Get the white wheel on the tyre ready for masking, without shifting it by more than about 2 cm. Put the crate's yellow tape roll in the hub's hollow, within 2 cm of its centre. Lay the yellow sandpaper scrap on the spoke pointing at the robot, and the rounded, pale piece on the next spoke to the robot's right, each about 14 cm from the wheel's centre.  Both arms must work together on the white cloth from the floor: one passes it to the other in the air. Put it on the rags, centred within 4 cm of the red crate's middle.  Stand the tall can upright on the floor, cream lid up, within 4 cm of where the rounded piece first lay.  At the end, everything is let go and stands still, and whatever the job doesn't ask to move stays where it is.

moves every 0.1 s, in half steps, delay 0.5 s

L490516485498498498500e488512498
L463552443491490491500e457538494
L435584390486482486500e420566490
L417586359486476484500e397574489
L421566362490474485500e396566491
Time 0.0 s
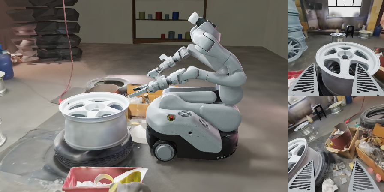C520 R511644769422561512543538582118e643611727 L480633643408537513515501599119e636602612

L444534405495482493500e422542495
L472510460498492498500e465518499
L491502491
hold
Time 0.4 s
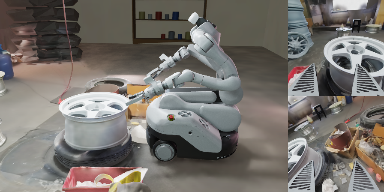C520 R511644769422561512543538582118e643611727 L470647624411546499504509600119e627609611

hold
hold
hold
L497508494e496502501
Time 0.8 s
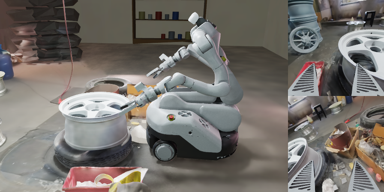C520 R511644769422561512543538582118e643611727 L463651612413549491496511599119e616616610

L491522479499496496500e486506500
L479536457499490494500e469514498
L468552434499486494500e455518498
L460566419499484492500e443522500
L454574406501480492500e431524500
L452576396503476490500e421522499
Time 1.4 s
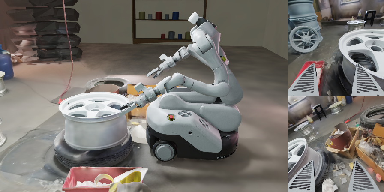C520 R511644769422561512543538582118e643611727 L462653611414550490495511599119e614617610

L454580396504474489500e413520501
L457580399506474489500e409516501
L460580407510474488500e407510502
L461574417512474488500e405506500
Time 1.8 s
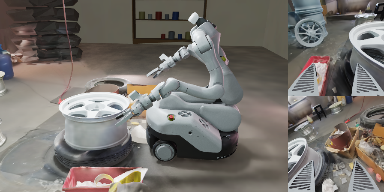C520 R511644769422561512543538582118e643611727 L454670593421557478482512598119e602621610

L468570432512476488500e409500501
L472564449515478490500e417496502
L477558465515480492500e425492501
L479548479515484492500e434490502
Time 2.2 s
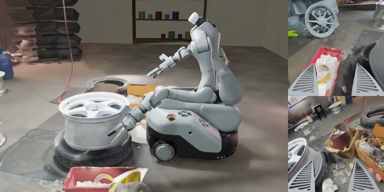C520 R511644769422561512543538582118e643611727 L448685575430564468467511594119e587624610

L482538488513486494500e446490502
L485526496510490497500e460492502
L492514499506494497500e478494501
L493502497e490498499
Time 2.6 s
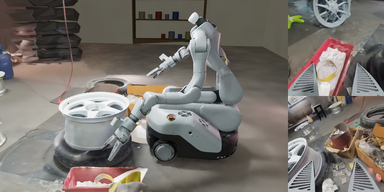C520 R511644769422561512543538582118e643611727 L443700563442573465453505588119e571624610

L497498496
hold
hold
hold
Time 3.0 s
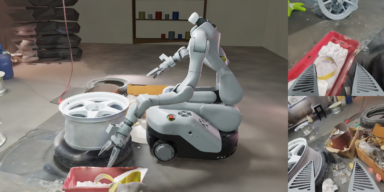C520 R511644769422561512543538582118e643611727 L440706562447578466447501585119e563622610

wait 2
L498510498500500502495
L498522498500500502495
L496528501500500500492
L496528501500502500492
L492526499498502500492
L494528499498502500492
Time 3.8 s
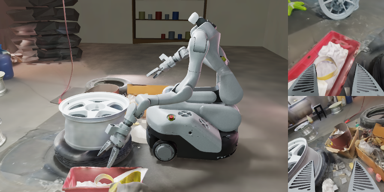C520 R511644769422561512543538582118e643611727 L440707562447578466447501585116e561622610

L488530500500500502492
L485534496500500502492
L476546489498502500492
L467556485498502500492
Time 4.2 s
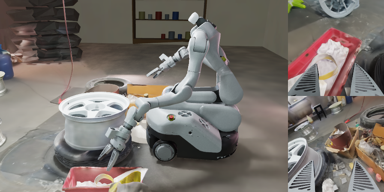C520 R511644769422561512543538582118e643611727 L440712561447578466447501585105e560621609

L461554482498500502492
L483536492500500498492
L500500500
L500500500500500500500
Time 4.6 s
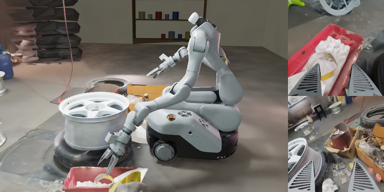C520 R511644769422561512543538582118e643611727 L438721560447578466447501585092e555619607

hold
hold
hold
hold
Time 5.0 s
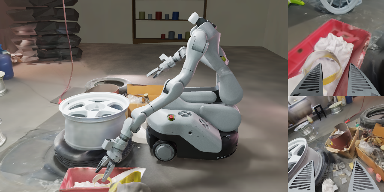C520 R511644769422561512543538582118e643611727 L434727557447577465446501584082e547614604

L498502502500500500495
L497504505500502500495
L495504505500502500492
L495504507500502500492
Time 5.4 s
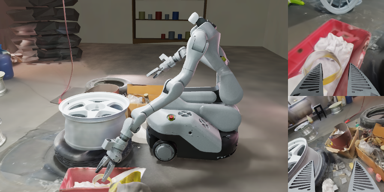C520 R511644769422561512543538582118e643611727 L435727557447577465446501584082e546614604

L493504507500502500492
L493504507500502500492
L495502505500502500492
L497500505500502500492
L498460502500502500492
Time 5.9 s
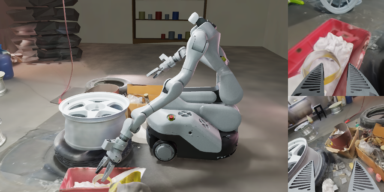C520 R511644769422561512543538582118e643611727 L434727558447578465446501584070e545613604

L500456502500502500492
L508440503500500500492
L511418504500500500492
L507398505498502502492
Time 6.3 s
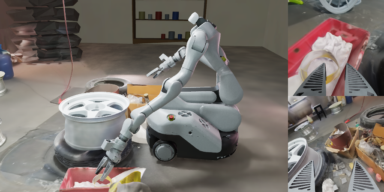C520 R511644769422561512543538582118e643611727 L434728558447578466447501585058e546613604

L514400510497506505492
L514400512495508509492
L516402516494510511492
L515402522494512513492
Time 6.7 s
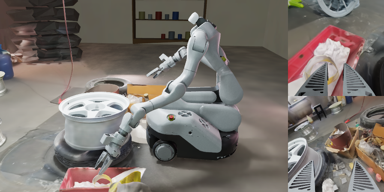C520 R511644769422561512543538582118e643611727 L432710559445577466448500585043e554618606

L516400524494512515492
L515400522492512515492
L517402520492512513492
L517402522494512513492
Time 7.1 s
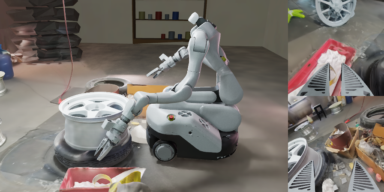C520 R511644769422561512543538582118e643611727 L434691560439572466452500587032e563621607

L515400520492512515492
L513398518492512515493
L515398518492512515494
L513396520492512515495
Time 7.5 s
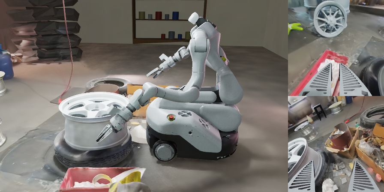C520 R511644769422561512543538582118e643611727 L436668566428562469460499592018e575623607

L510440513495508507495
L505484503e508494487
hold
L504502497
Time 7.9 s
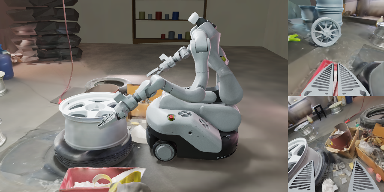C520 R511644769422561512543538582118e643611727 L438649569420553472467499594007e581623605

L504502499
hold
hold
hold
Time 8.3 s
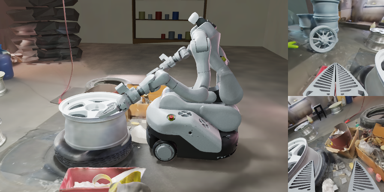C520 R511644769422561512543538582118e643611727 L439641571417549474471500596000e584622603

hold
hold
L504528489502496498508
L509556476503490493508
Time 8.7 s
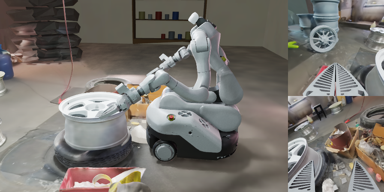C520 R511644769422561512543538582118e643611727 L440642570417550474470500595000e584622603

L512572472505488493508
L504542487504494497500
L504542487503494495506
L509558478503490493506
L508568475503488493500
L502540488504494497500
L503538490503494495506
